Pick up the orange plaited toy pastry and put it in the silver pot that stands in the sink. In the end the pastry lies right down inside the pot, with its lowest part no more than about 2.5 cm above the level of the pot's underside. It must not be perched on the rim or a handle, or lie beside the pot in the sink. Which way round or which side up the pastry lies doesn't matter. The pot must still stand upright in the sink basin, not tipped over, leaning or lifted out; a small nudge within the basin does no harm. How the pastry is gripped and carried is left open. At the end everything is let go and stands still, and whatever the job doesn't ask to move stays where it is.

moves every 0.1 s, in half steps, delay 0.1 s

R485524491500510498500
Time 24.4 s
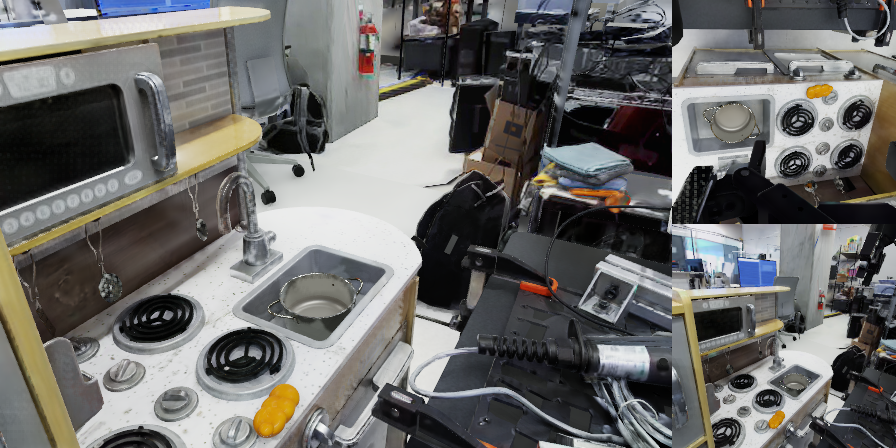C528 R533504385477596485455475414083e625410308

R471550483503520496500
R459564477503526494500
R450576473503530494500
R446578472503534494500
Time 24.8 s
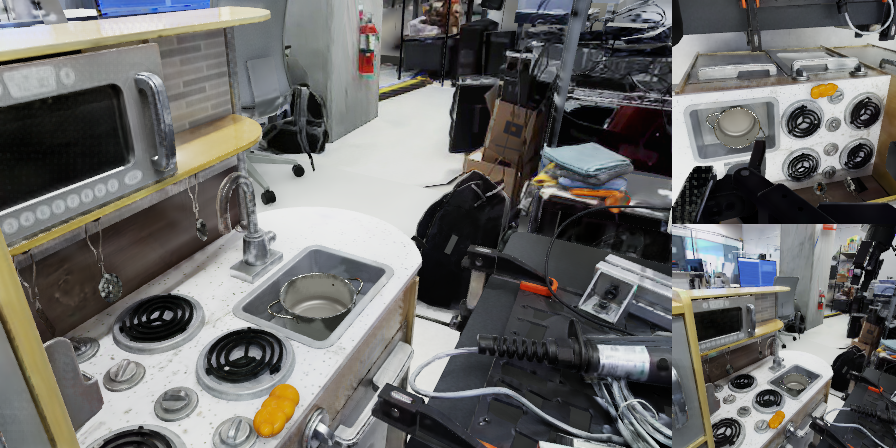C528 R529511382478597487446478419083e622410308

R446580474505536497500
R460558483502526498500
R461558481502526498500
R456560482503530496500
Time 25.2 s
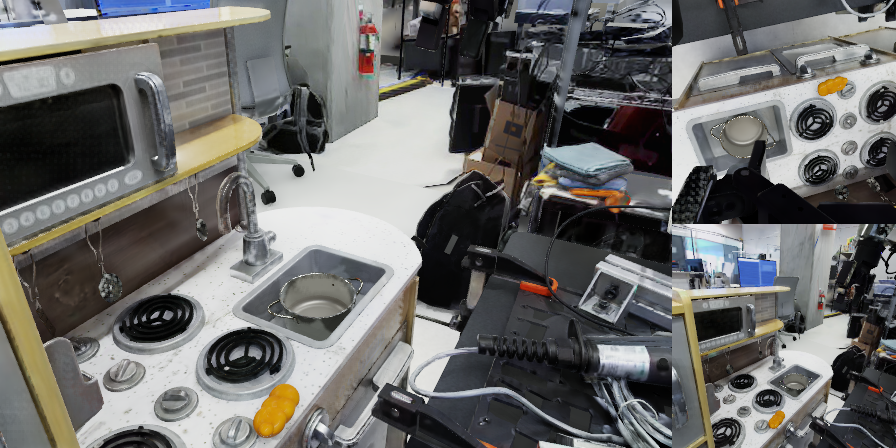C528 R523522379480598492435480427083e616408310

R449568479505534497500
R458554482503526496500
R457560480503526496500
R454564482503530496500
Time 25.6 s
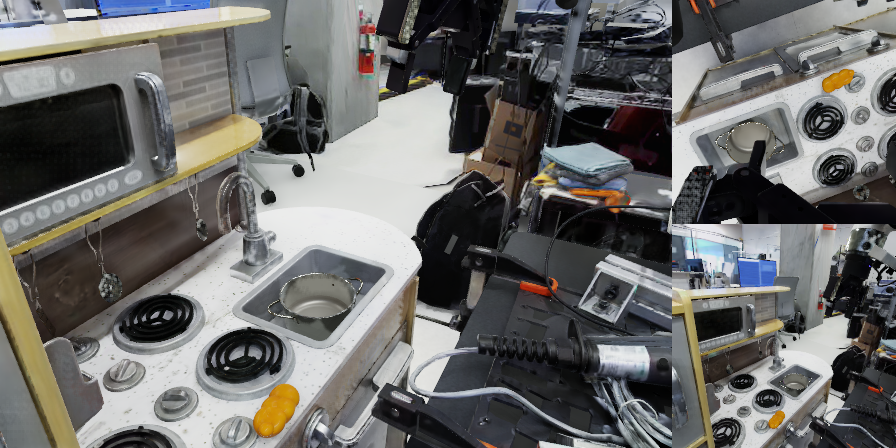C528 R518530375482598496425483435083e608407313

R447572478505534497500
R458558482502526498500
R456562482502526498500
R456564484503528496500
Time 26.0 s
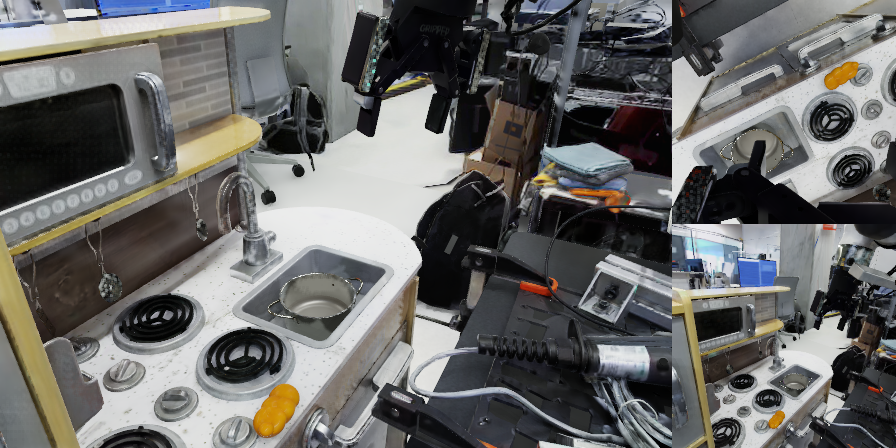C528 R511541372484599500416486447083e598407317

R449572481503532496500
R458556486503524496500
R453562488505524497500
R449564491505528495500
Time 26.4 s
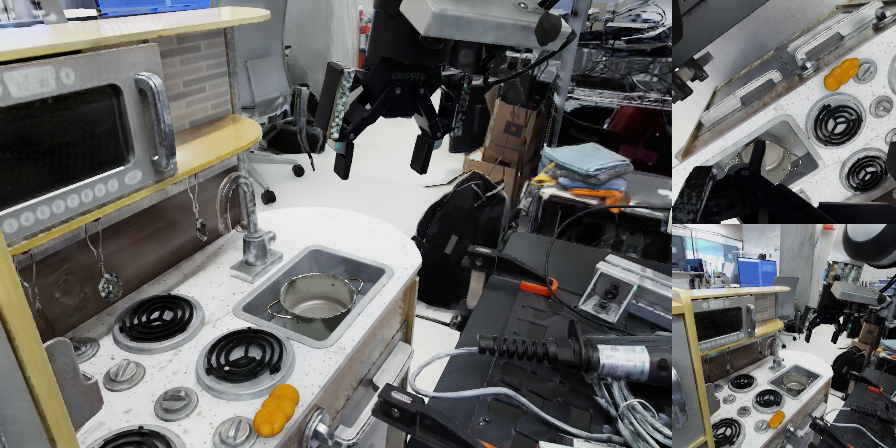C528 R507549368486599502410488457083e589409320

R443574488505532495500
R453558492505524497500
R449564491505524497500
R447568491505528497500
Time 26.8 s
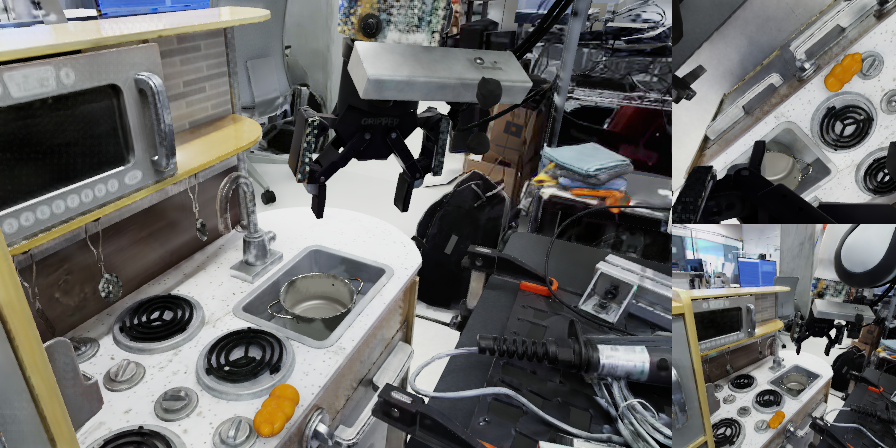C528 R501559365490599506405492471083e578412325

R443576490505532497500
R452560494503524496500
R452566496503524496484
R450570497505528497484
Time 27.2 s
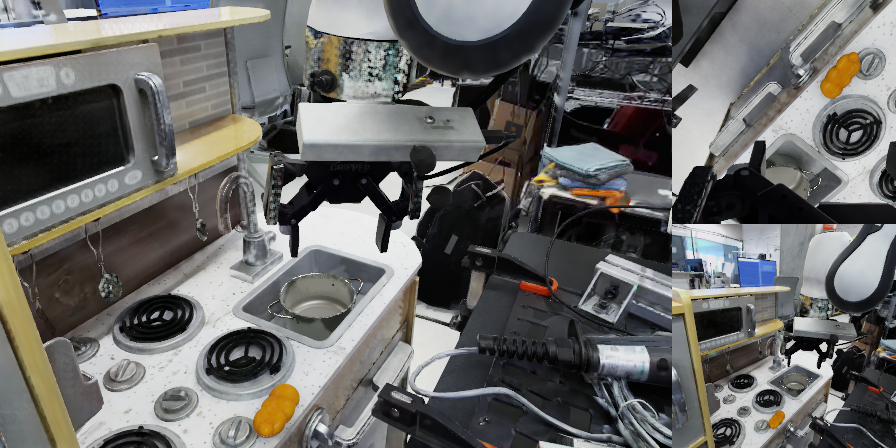C528 R497567362493599508402494482081e568416327

R446580496507532495487
R456562498507522497500
R454568498507524497500
R453574500507526497500
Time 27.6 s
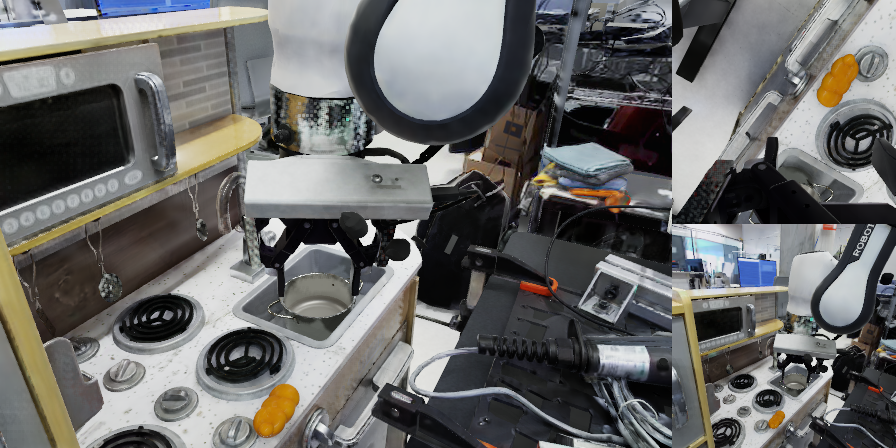C528 R492577360497599510400497495068e557423327

R449582499507530497500
R457564501505522497500
R455572500505524497500
R457576501505528497500
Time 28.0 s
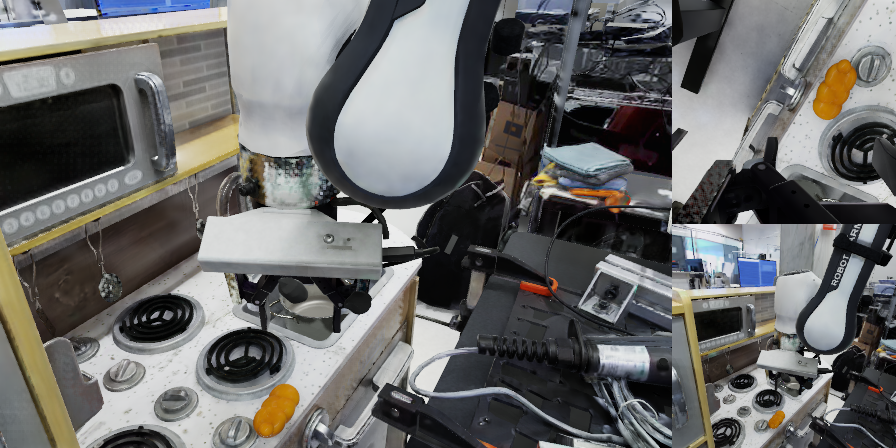C528 R487587358501599512400500506068e547430325

R457580501507532497500
R464568500505526497500
R469564503505522497500
R474556508505520497500
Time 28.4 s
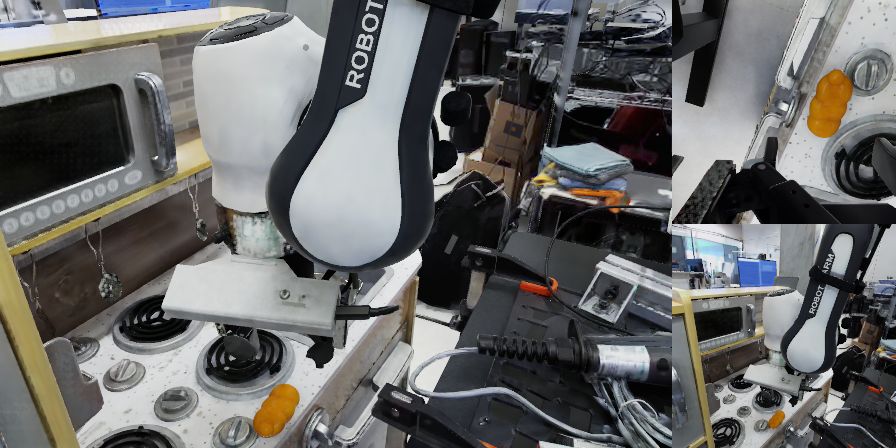C528 R483598357504599513402501520068e538439323

R480548511505520497500
R484540509505518497500
R486534508503516496500
R487528506503512496500
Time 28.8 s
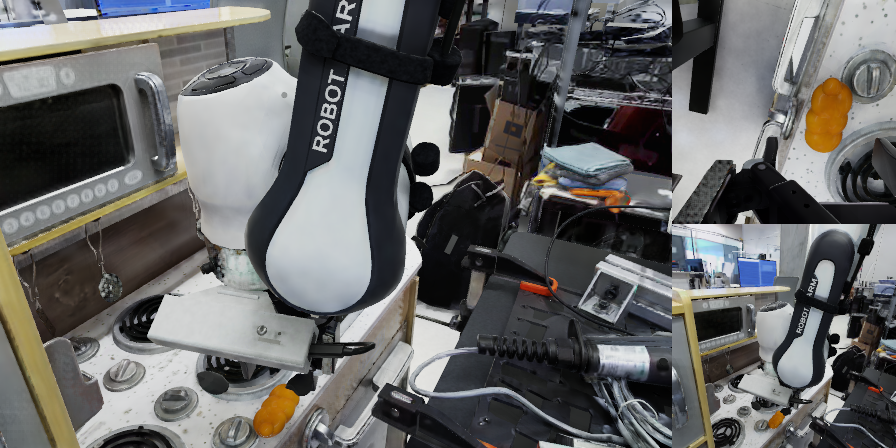C528 R482605357506599514404502527068e534445322

R489522506503512496500
R489520504503510496500
R491518503503510496500
R491518503501510496500
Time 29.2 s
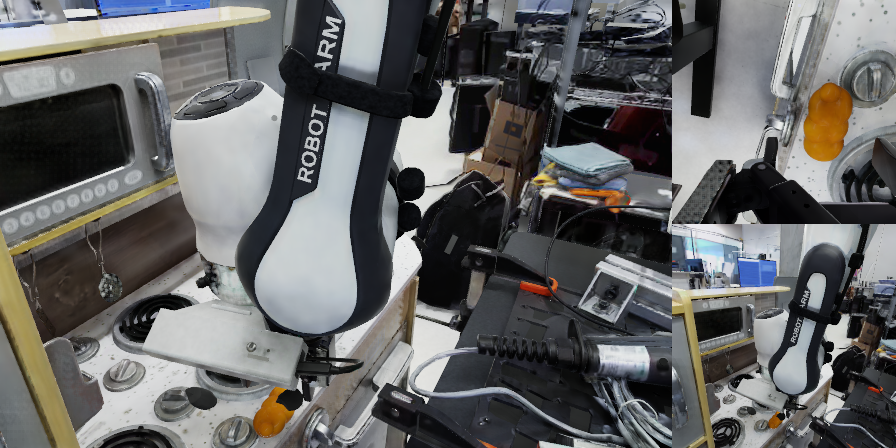C528 R481607358507599514405502530068e532448322

R491512503501508496500
R493508503500506498500
R493502503
R496500501
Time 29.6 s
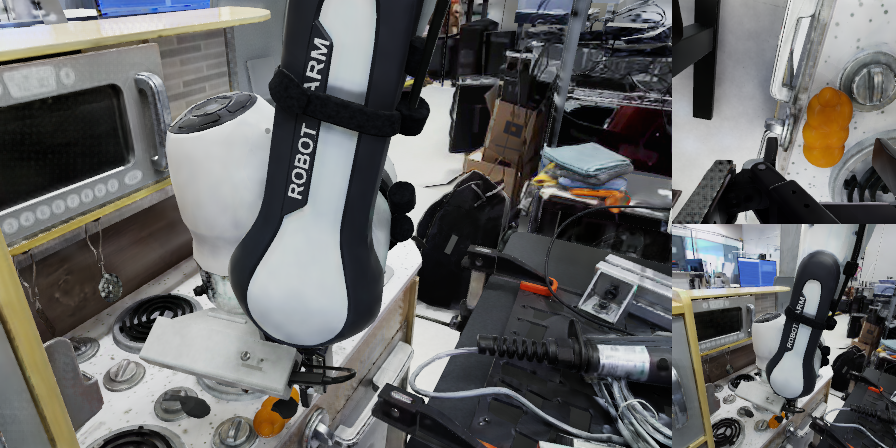C528 R481609358507599514405502531068e531449321

R494498501
R494498501
R496498501
hold
hold
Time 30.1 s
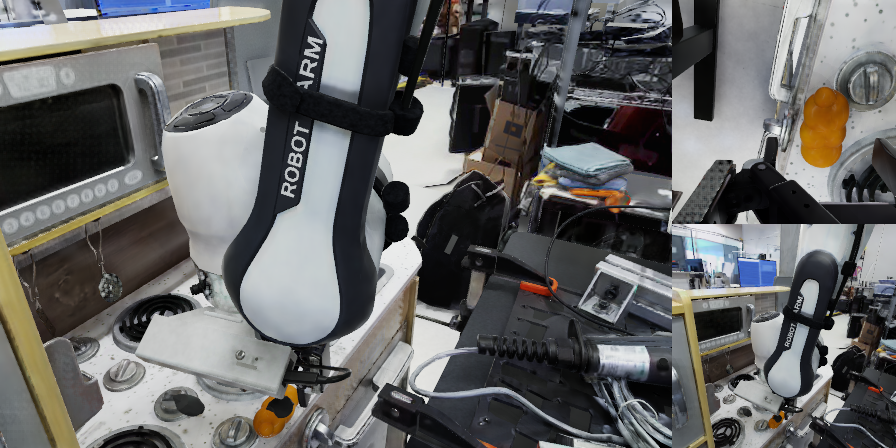C528 R480609358508599514406503533068e531450321

hold
hold
hold
hold
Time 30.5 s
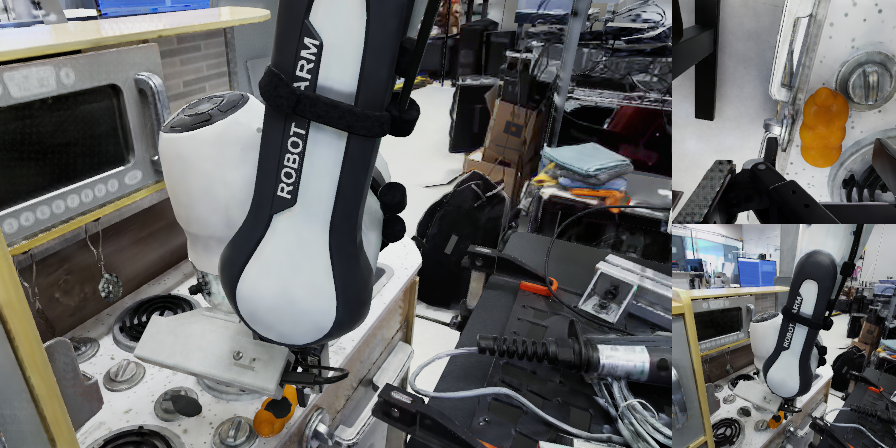C528 R480609358508599514406503533068e531450321

hold
R498516502
R497530504
R495534505
R495536505
R493534505
R493530505
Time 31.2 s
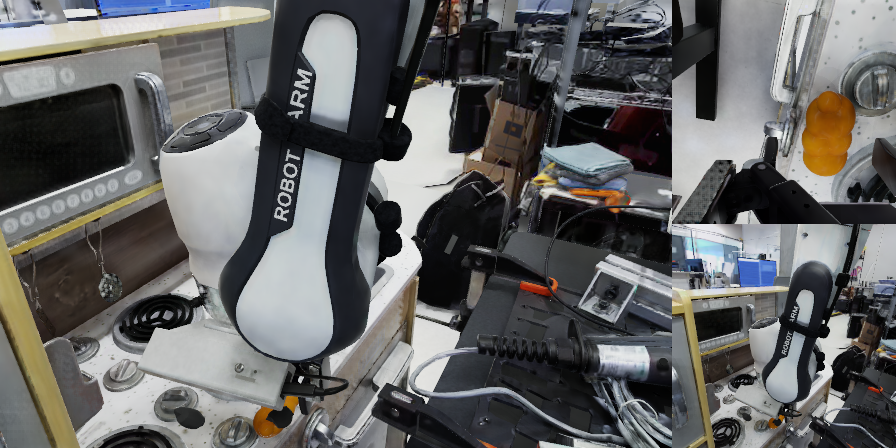C528 R481614359510598515406504533068e529454321

R493526505
R493524505
R493522505
R493522505
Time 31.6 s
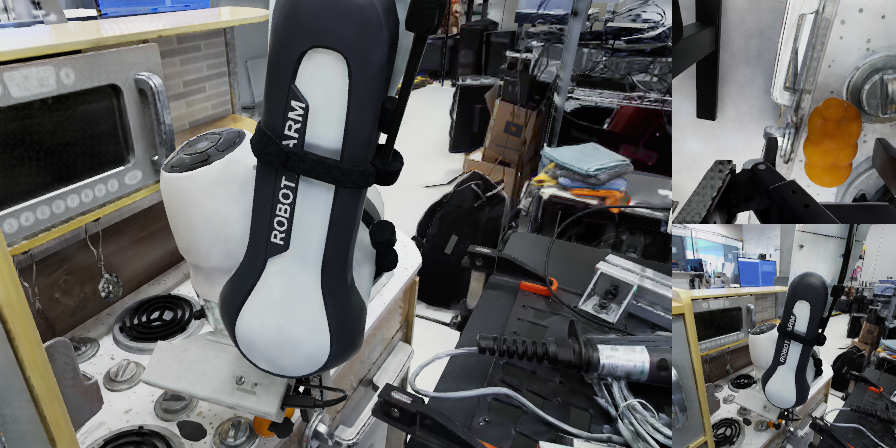C528 R481617359511598515406505533068e528457321

R491520505
R491514505
R491510503
R491506503499500506500
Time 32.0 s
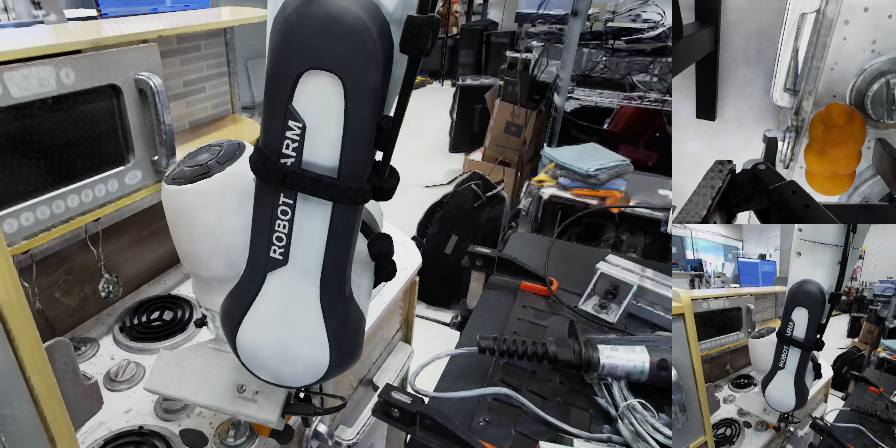C528 R481619359511598515406505533068e527458321

R491504503499500506500
R491502503499500506500
R493502503
R496502501499500504460
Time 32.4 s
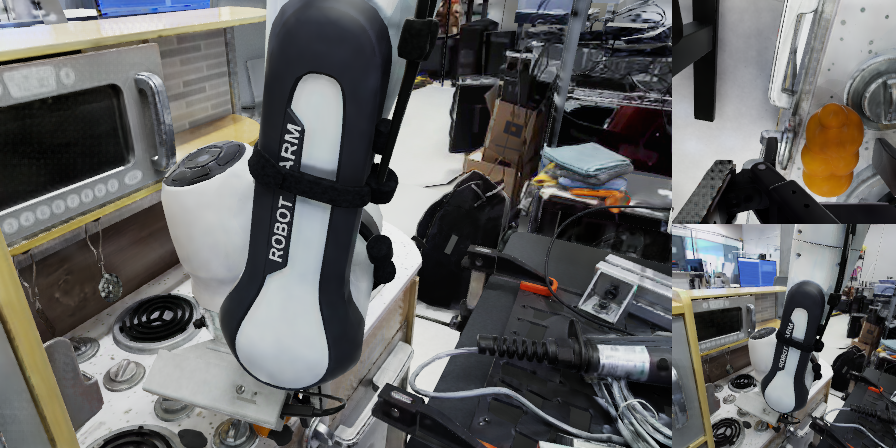C528 R480619360510598515406504533068e527459321

R498502500497500504460
R501502496498500502460
R501500496498500502460
R501500496498498500460
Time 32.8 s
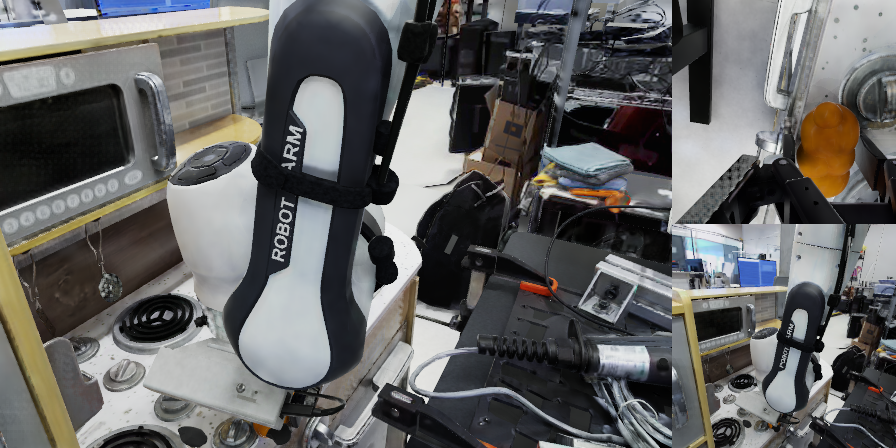C528 R479619360508599515406502534040e527459322

R505500495498498498460
R505500495498498498460
R505500495498498498460
R505500495
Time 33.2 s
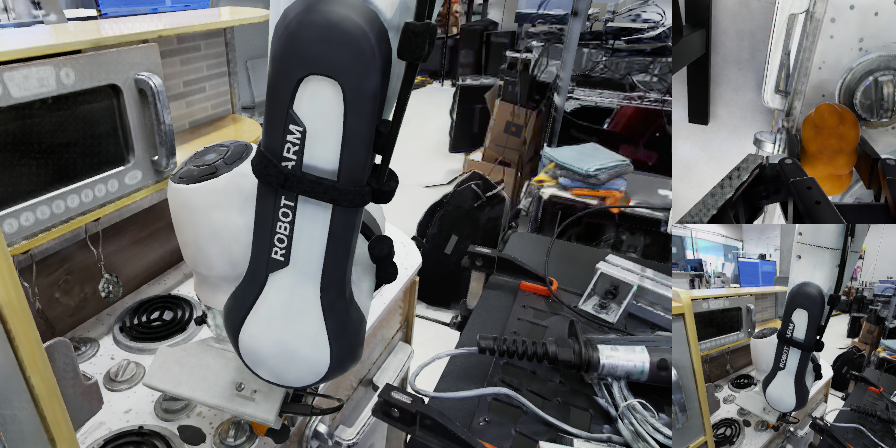C528 R479619360508599515406502534040e527459323

R505500495
R505500495
R505500495
R505500495
R505500497
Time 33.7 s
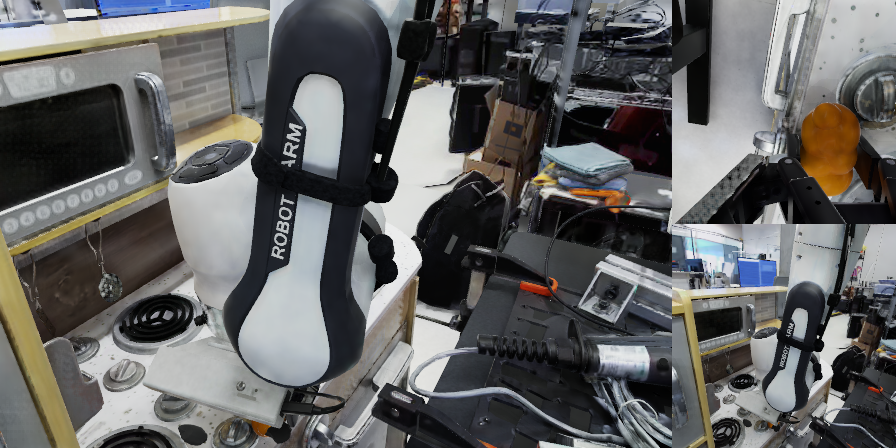C528 R479619360508599514406503533040e527459323

R505500497
R505500497
R505500497
R504500499
R504500499
R504500499
R504500501
R504500501
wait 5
R502478500
R500456498
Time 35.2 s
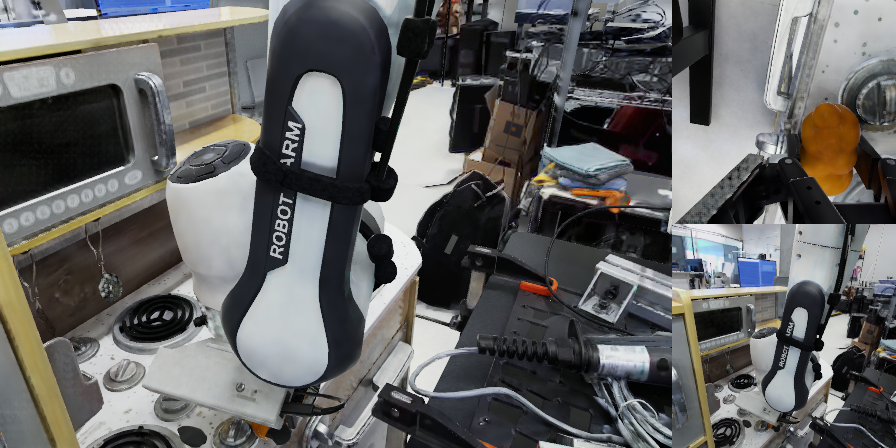C528 R480619359509599514406504533040e528458323

R501428516
R497402538501500504490
R497400564503500507490
R501406586503500509490
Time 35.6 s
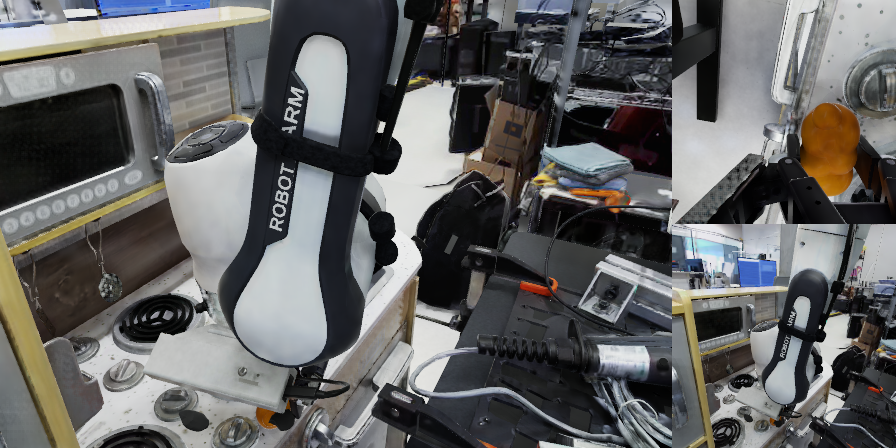C528 R481612362510599514406505533040e530453324

R504422592501500508490
R507440599501500506490
R506454601501500506490
R501462598501500506490
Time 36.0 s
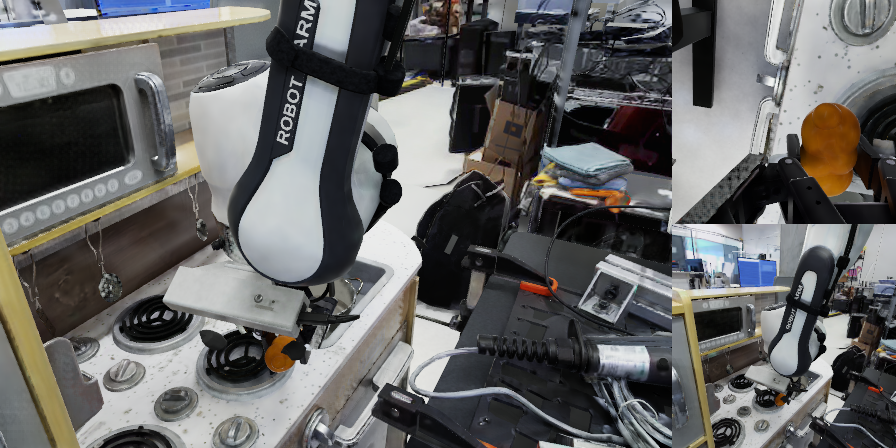C528 R484604377508599513406503534040e535448331

R497470599503500509490
R492474602503500509490
R486478599503498509490
R484486603503498509490
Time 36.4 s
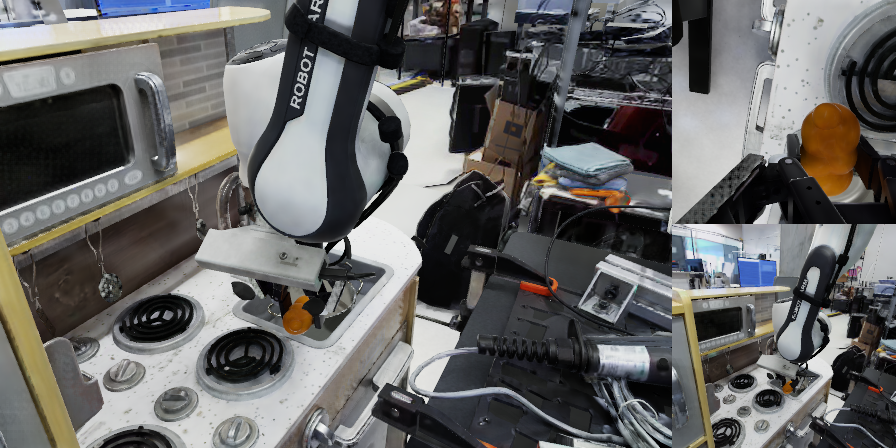C528 R487602390507599513406502534040e537447338

R483494607501498506490
R483502605
R483514609
R483524607503500505490
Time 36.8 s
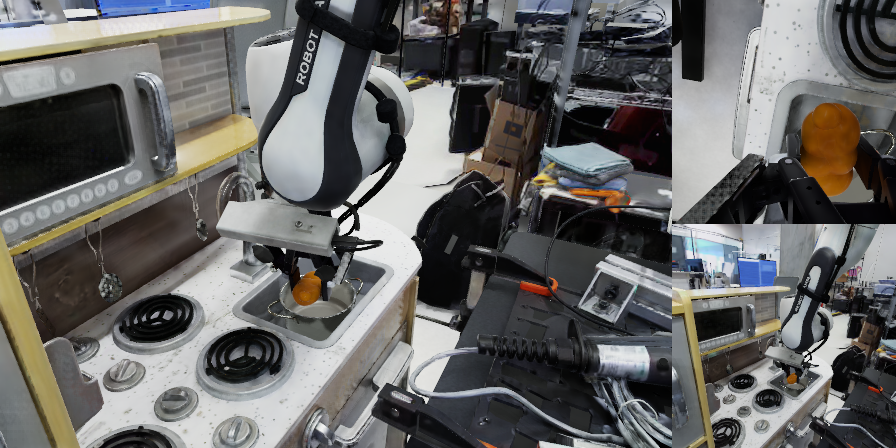C528 R489602401506599512406502533040e539449345

R480528602503500505490
R478524579503500505490
R476526569503500505490
R473526558503500505490
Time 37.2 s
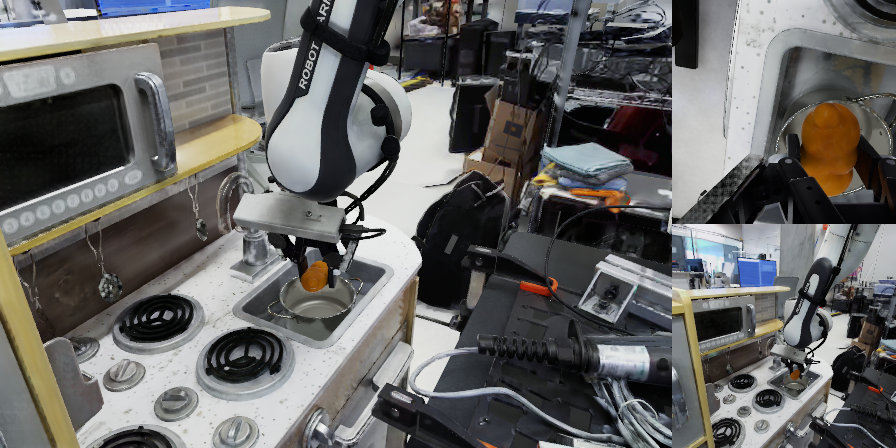C528 R491606412506599512406502533040e540454351

R474524554505500505490
R475522550505500505490
R475518546505500505490
R476514544503500505490
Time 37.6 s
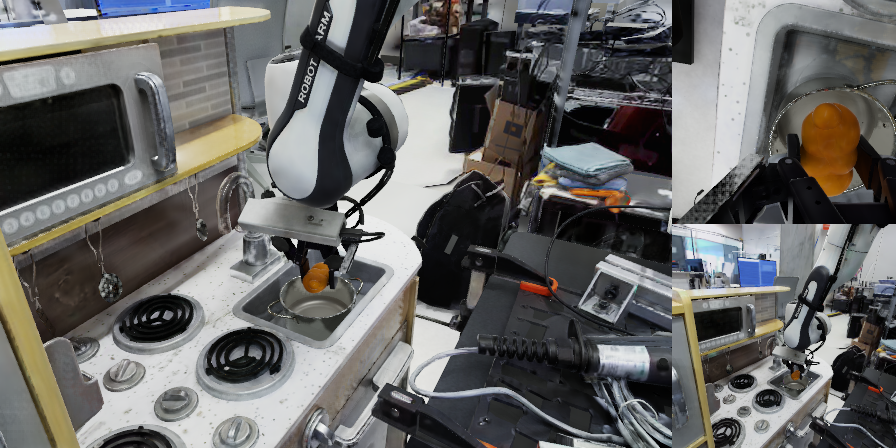C528 R491609416506599512406502533040e540458354

R476510542503500505490
R477510541503500505490
R477508541503500505490
R477508537503500505490
